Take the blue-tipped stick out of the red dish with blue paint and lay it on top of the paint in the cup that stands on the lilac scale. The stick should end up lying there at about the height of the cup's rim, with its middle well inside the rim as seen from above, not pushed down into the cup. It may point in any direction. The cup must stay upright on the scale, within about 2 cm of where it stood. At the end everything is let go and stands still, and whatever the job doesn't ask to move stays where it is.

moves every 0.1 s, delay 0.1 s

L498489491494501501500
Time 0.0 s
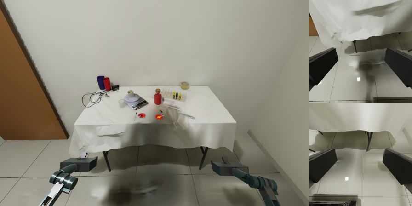C533 R602693375499569573600501500080e607646236 L399688377500566575600499500080e391645239 E500534

R503497501 L497478483488503501500
R503497501 L496471482486504501500
R502498501 L496469481485504502500
R501498501 L496468482486504502500
R501498501 L495469481486504502500
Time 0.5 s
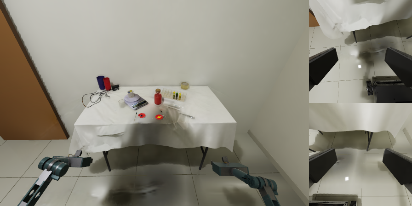C533 R602694375499569573600502501080e607646236 L397676365503585553600500494080e384643248 E500534

L495468481486504502500
L496468482486503502500
L495469481485503502500e501490537
L495469481485504502500e504489537
L496467481486503502500
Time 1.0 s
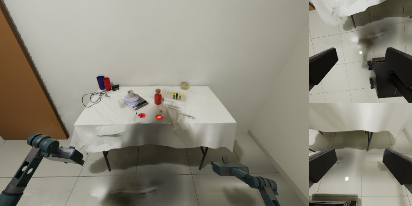C533 R602693375499569573600501500080e607646236 L395660352502597525599501486080e380638265 E500534

L495468481486503502500
L495471482486503502500
L495471484487503502500
L498483492493502501500
L500494501e505498506
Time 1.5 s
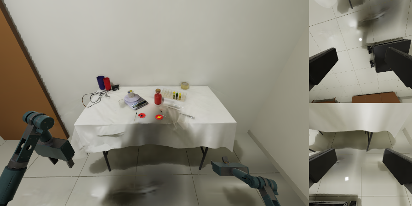C533 R602693375499569573600501500080e607646236 L393647343500600502598500480080e381632279 E500534

hold
hold
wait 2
B504502495
B509504489
B513505484
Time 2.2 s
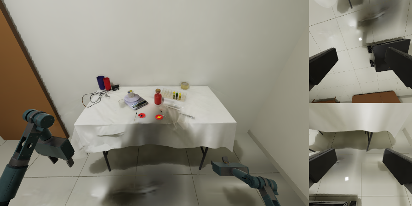C533 R602693375499569573600501500080e607646236 L393647343500600502598500480080e382632282 E500534

B517506481
B518507480
B518507480
B518507480
B517507480
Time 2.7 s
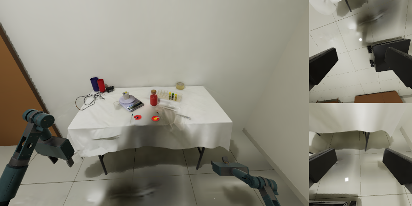C533 R602693375499569573600501500080e607646236 L393647343500600502598500480080e382632281 E500534

B517507480
B517508480
B518508480
B518508480
B518507480
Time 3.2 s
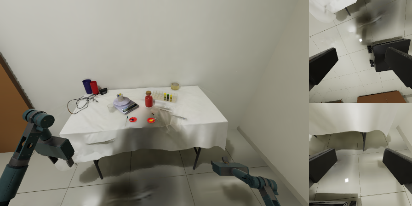C533 R602693375499569573600501500080e607646236 L393647343500600502598500480080e382632281 E500534

B518507480
B518507480
B518507479
B518508479
B517508480
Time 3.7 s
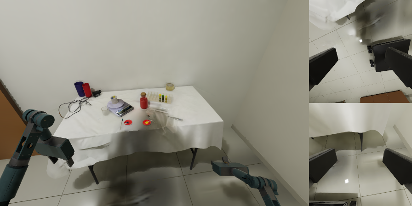C533 R602693375499569573600501500080e607646236 L393647343500600502598500480080e382632280 E500534

B517508480
B517507480
B517507480
B518507480
B518507480
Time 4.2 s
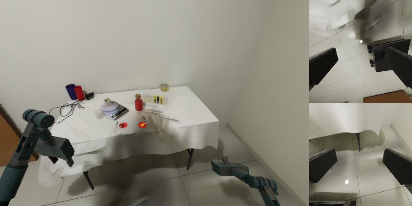C533 R602693375499569573600501500080e607646236 L393647343500600502598500480080e382632281 E500534

B518508479
B518508479
B517508479
B517507480
B517507480
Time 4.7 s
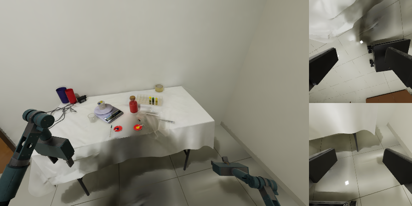C533 R602693375499569573600501500080e607646236 L393647343500600502598500480080e382632281 E500534

B518507480
B518507480
B518508480
B518508480
B517508480
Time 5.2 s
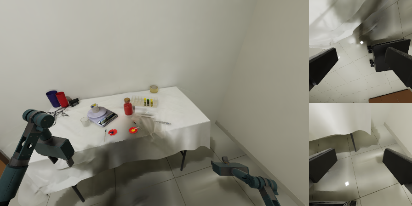C533 R602693375499569573600501500080e607646236 L393647343500600502598500480080e382632281 E500534

B517507480
B517507480
B517507479
B518508479
B518508479
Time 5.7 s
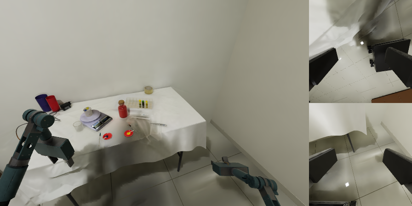C533 R602693375499569573600501500080e607646236 L393647343500600502598500480080e382632281 E500534

B518508480
B518508480
B517507480
B517507480
B517507480
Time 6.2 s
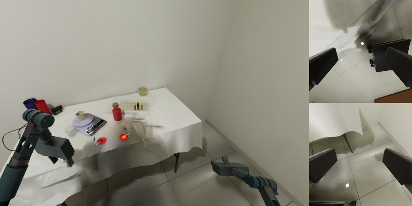C533 R602693375499569573600501500080e607646236 L393647343500600502598500480080e382632281 E500534

B517507480
B517507480
B518507480
B518507480
B518507479
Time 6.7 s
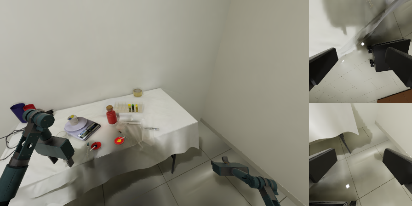C533 R602693375499569573600501500080e607646236 L393647343500600502598500480080e382632281 E500534

B518507479
B518507480
B518507480
B518507480
B518506480
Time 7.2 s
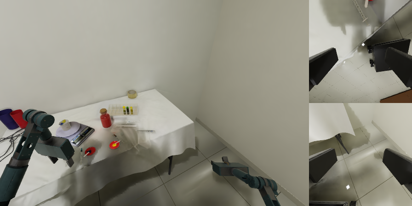C533 R602693375499569573600501500080e607646236 L393647343500600502598500480080e382632281 E500534

B518506480
B517506480
B517506480
B517507479
B518507480
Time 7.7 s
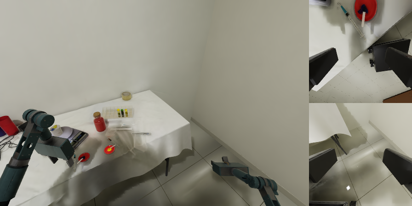C533 R602693375499569573600501500080e607646236 L393647343500600502598500480080e382632281 E500534

B518507480
B518507479
B514505485
B509503490
hold
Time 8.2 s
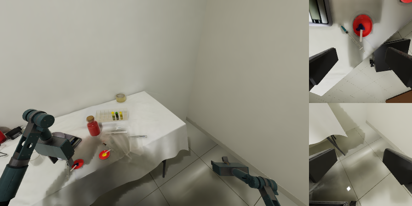C533 R602693375499569573600501500080e607646236 L393647343500600502598500480080e382632280 E500534

hold
hold
hold
hold
L499503499507500498488
L499505498514501496488
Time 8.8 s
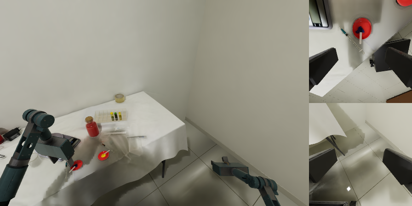C533 R602693375499569573600501500080e607645236 L393647344502600507598499480072e392632279 E500534

L498508495514501497483
L508509497511501494486e656477493
L507507493508500496500e590467487
L509506497504500494487
L500502499503501497487
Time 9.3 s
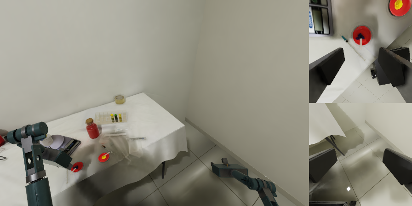C533 R603699375499569573600501500080e607646236 L392657343508596526598498479048e429635270 E500534

R500504499 L499500496502500500495
R501507500e501469503 L500499498503499501500e500480471
R500506499e502464504 L501498496504499501500e500476467
R500504500e501464505 L501502497506501498500e500475463
R500506500e501464507 L501501496507500499500e500474463
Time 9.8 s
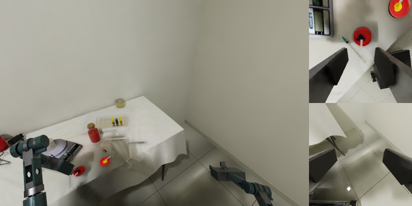C533 R602708375499569573600502500080e608646237 L392667343509594531597498478044e430638259 E500534

R501507499e501464508 L500499495505499501500e499474462
R501508499e502464509 L501500495508500499488e500472458
R500509499e502464511 L500503496511501498488e496473451
R500509499e502469511 L499504495511500498500e496476453
R501509499e501476509 L500502495509500498486e497480461
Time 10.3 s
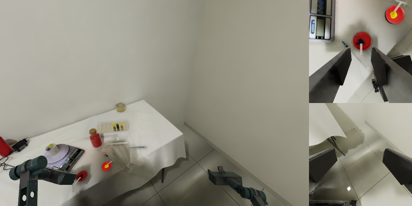C533 R602720375499569573600502500080e609647239 L392681343512588546597499478032e430642244 E500534

R502510498 L500502495508500499487e497487470
R501509499 L500503497507500499500
R501511500 L500504498506500498500
R501510500 L500502499503500499500
R500506500 L500503499502500499495
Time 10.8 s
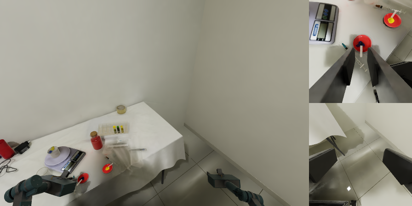C533 R602725375499569573600502500080e609645241 L392686342513582556597500477020e429642232 E500534

R500504499 L500503500503500499495
R500502500 L500503499503500500500e477504480
L500503500503501500500e470505477
L500504499502501500500e473503481
L500504499502500499500
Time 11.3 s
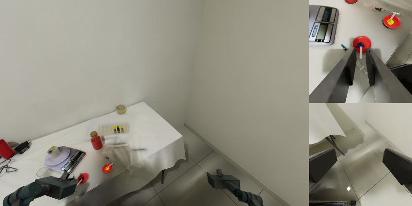C533 R602726375499569573600501500080e609645241 L392688343515578561597500477015e422643224 E500534

L500504500502501499500
L500502500e477501486
Le479500487
L500501498
hold
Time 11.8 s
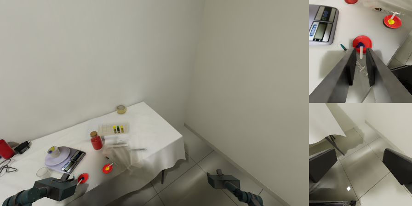C533 R603726375499569573600501500080e609645241 L392689343516577562597499476015e414643220 E500534

hold
hold
hold
L500504501501500500500
L501508502501501500500
L501509502e475500492
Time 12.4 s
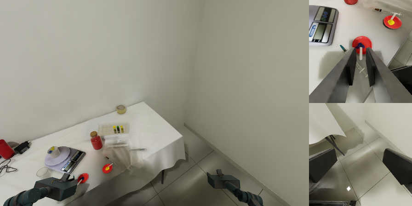C533 R603726375499569573600501500080e609645241 L392691344516576563597499476015e413643219 E500534

L500507502500501501500e470500490
L500505500
L500504500
L500505501e485499496
L501505502e481499496
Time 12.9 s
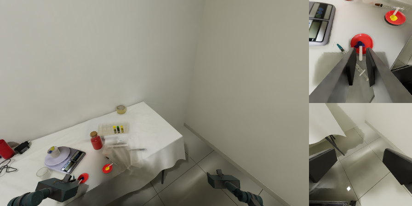C533 R603726375499569573600501500080e609645241 L392693344516576563597500475015e406644217 E500534

L500506501500502500500
L500505501
L500504500
L500502500
L500502501
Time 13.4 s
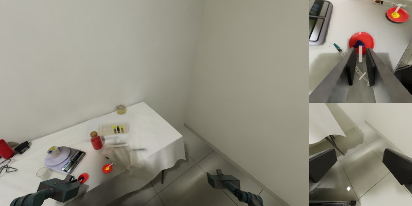C533 R603726375499569573600501500080e609645241 L393696345517576563596500474015e400643216 E500534

L501503501e491499499
L501503501e490499498
L500503501
L500503501
L500503501
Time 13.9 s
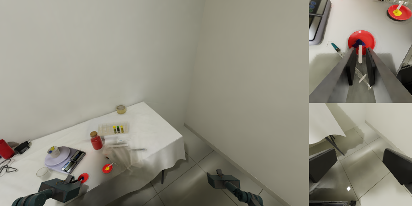C533 R603726375499569573600501500080e609645241 L393698346517576563596500473015e398643216 E500534

L500502501
L500502500
L501502501
L501503501
Le494499499
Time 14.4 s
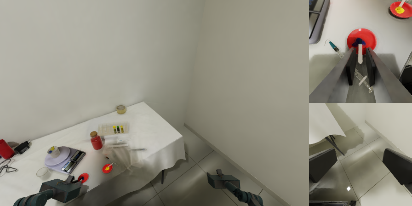C533 R603726375499569573600501500080e609645241 L393700346517576563596500474015e398643216 E500534

L500500500500500501490e493499498
L500500500500500501490
hold
hold
hold
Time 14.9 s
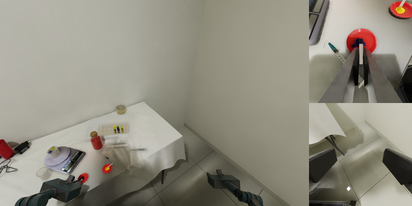C533 R603726375499569573600501500080e609645241 L393700347517576563596501473005e396643216 E500534

hold
hold
L500499500500500500506
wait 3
L497489498
L495478496
L487467501
L480458506
L475457513
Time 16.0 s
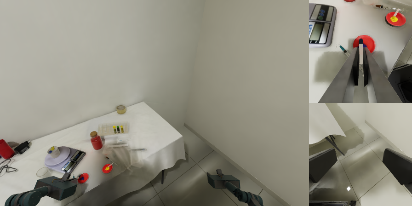C533 R603726375499569573600501500080e609645241 L390690346517577562596500473005e394643218 E500534

L471459519
L470461523e499504540
L470462526
L469464527
L468466527
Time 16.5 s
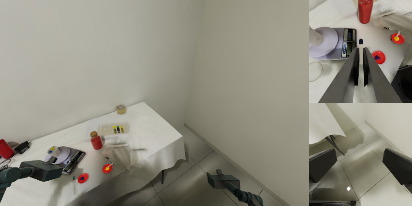C533 R603726375499569573600501500080e609645241 L373668357517576562596500473005e384643236 E500534

L466466529
L467468529
L471472525
L475476522
L487486512e494494517
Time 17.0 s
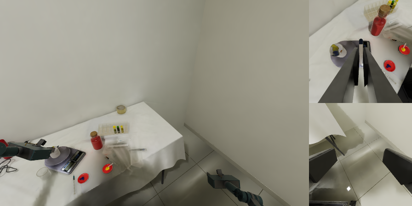C533 R603726375499569573600501500080e609645241 L357654371517576562596500474005e372639252 E500534

L496495503e502499507
L500499501
hold
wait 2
L496502503
L492505506
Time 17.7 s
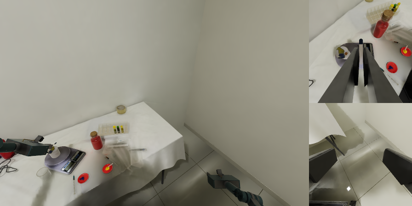C533 R603726375499569573600501500080e609645241 L356653372517576563596500473005e370637255 E500534

L490506507
L489506507
L490505506
L491505506
L491506506
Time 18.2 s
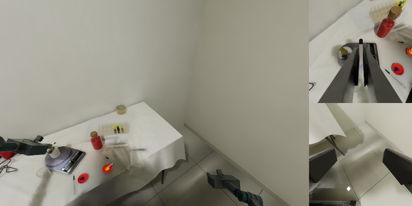C533 R603726375499569573600501500080e609645241 L351657375517576563596500473005e368636257 E500534

L491507506
L490508506
L491508506
L491508506
L491508506
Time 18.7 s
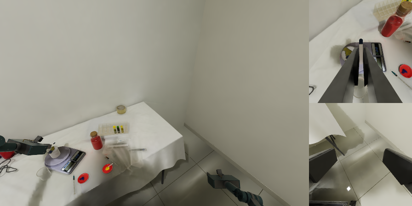C533 R603726375499569573600501500080e609645241 L346662379517576563596500473005e367634259 E500534

L491507505
L493508504
L494509504
L495509504
L496508503
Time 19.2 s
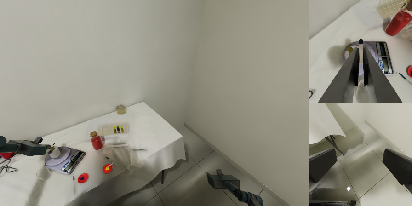C533 R603726375499569573600501500080e609645241 L342666381517576563596500474005e366633261 E500534

L496507503
L496507503
L496506502
L497505502
L498504502
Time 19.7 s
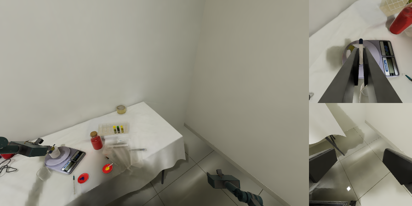C533 R603726375499569573600501500080e609645241 L340670382517576563596500474005e365633262 E500534

L498504502
L498503501
L499502500
L499503500
L499504500
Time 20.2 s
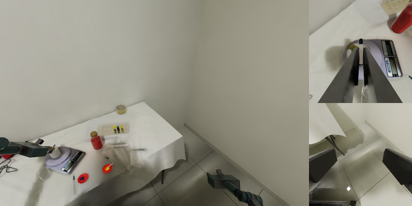C533 R603726375499569573600501500080e609645241 L339672383517576563596501474005e365633262 E500534

L500503500
L500503501
L499503501
L500503500
L500503500
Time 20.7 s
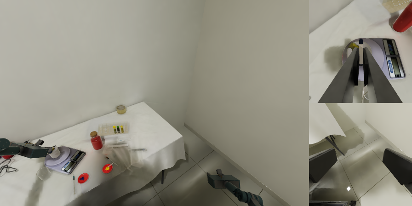C533 R603726375499569573600501500080e609645241 L339674383516576563596501474005e365633262 E500534

L500503500
L500503500
L500503500
L499503500
L499502500
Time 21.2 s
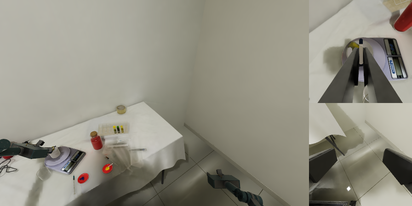C533 R603726375499569573600501500080e609645241 L338675383516576563596501474005e365633262 E500534

hold
hold
hold
hold
L500500500500500500517
L500499500500500500517
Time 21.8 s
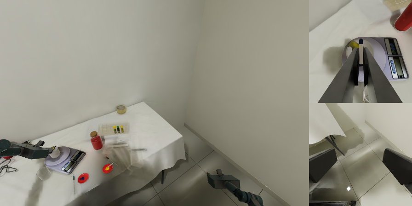C533 R603726375499569573600501500080e609645241 L338676383516576563596501474017e365633262 E500534

L500499500500500500505
hold
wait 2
L499490497500500500507
L498480493500500500507
L497470490500500500516
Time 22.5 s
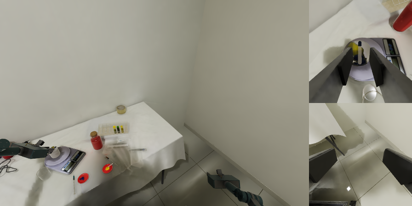C533 R603726375499569573600501500080e609645241 L338672382517576563596501473029e365633262 E500534

L496463488500500500514
L496466489501500500512
L496471490501500500509
L498485494
L499496499
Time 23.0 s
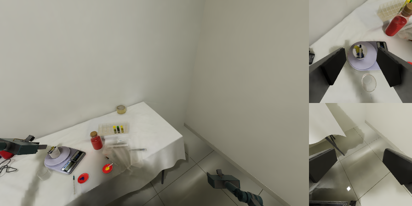C533 R603726375499569573600501500080e609645241 L337657377517576563596501473051e362632260 E500534

hold
hold
hold
hold
hold
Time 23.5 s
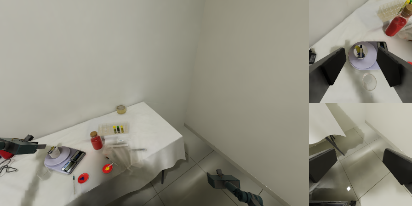C533 R603726375499569573600501500080e609645241 L337657377517576563596501473051e361631260 E500534

hold
hold
hold
hold
hold
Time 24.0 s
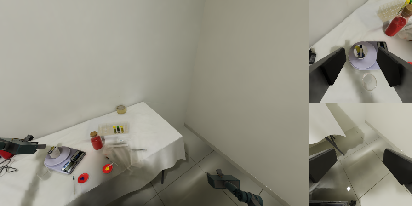C533 R603726375499569573600501500080e609645241 L337657377517576563596501473051e361631260 E500534

hold
hold
hold
hold
hold
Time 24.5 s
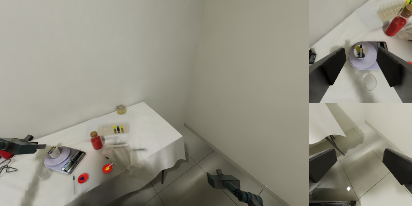C533 R603726375499569573600501500080e609645241 L337657377517576563596501473051e361631260 E500534

done
